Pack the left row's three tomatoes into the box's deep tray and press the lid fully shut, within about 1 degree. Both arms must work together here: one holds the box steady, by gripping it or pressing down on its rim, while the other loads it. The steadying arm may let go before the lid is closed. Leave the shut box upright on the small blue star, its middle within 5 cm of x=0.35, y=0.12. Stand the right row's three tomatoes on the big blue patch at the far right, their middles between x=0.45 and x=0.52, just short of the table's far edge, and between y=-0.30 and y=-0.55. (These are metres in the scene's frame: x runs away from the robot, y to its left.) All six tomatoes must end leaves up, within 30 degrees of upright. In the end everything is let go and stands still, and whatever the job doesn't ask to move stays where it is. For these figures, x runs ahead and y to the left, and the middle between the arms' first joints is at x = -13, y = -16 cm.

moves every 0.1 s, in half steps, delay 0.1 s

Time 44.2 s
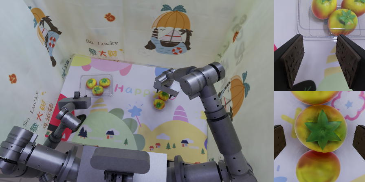C566 R552784371501600507590503456078e562627322 L427764359505580559600493500037e381765263

R500538500
R502518500
R502504498
hold
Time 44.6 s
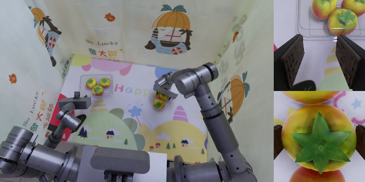C566 R552789371501600507590502456078e560632324 L427764359505580559600493500037e381765263

hold
R500500500500500500492
R500500500500500500492
R500500500500500500484
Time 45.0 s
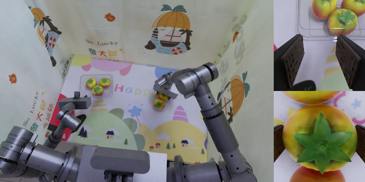C566 R552789371501600507590502456073e560632324 L427764359505580559600493500037e381765263

R500500500500500500484
R500500500500500500484
R500500500500500500492
R500500500500500500492
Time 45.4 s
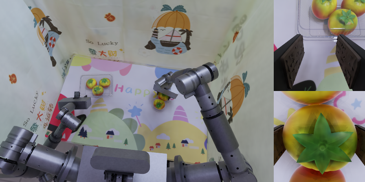C566 R552789371501600507590502456071e561630323 L427764359505580559600493500037e381765263

R500476500500500500492
R500454500
R502422504
R507398505502500500490
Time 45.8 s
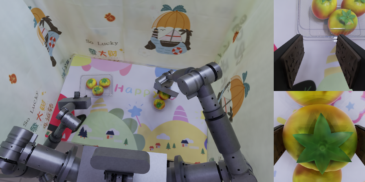C566 R552779370501600506590502456071e562626320 L427764359505580559600493500037e381765263

R540422538513500493490
R573454565523500488490
R588484573527500487490
R595502577527500485490
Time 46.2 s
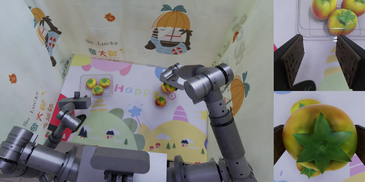C566 R565767382508597521590502457071e561619315 L427764359505580559600493500037e381765263

R588506573525500485490
R581508566523500488490
R568512555519500490490
R557516544515500490490
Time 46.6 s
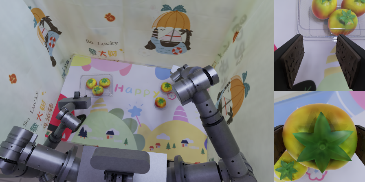C566 R585769398518590539590501456071e554626317 L427764359505580559600493500037e381765263

R535524528509500493490
R520530516
R509518507
R502504502
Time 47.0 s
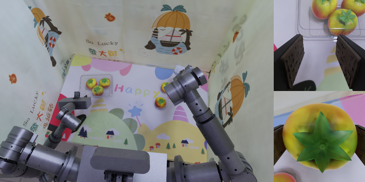C566 R588774401520589541590500456071e551632320 L427764359505580559600493500037e381765263

hold
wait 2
R492512481
R484524461
R481534458
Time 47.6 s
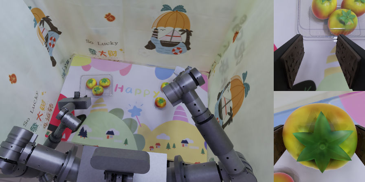C566 R587776397520589541590500456071e548634319 L427764359505580559600493500037e381765263

R482540462
R490542477
R497540492
R500532500
